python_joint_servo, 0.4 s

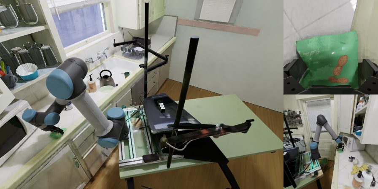R joints -198 -70 123 -138 -106 98, 454 -79 18, -17 -23 -96, -90 44 6, 85. Camera -62 674 954, -13 -75 -65, -99 17 0
arm.servo_j([-3.461, -1.217, 2.153, -2.410, -1.842, 1.714])
arm.gripper.move(0.085)

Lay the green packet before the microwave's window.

arm.servo_j([-3.462, -1.222, 2.156, -2.406, -1.842, 1.720])
arm.gripper.move(0.027)
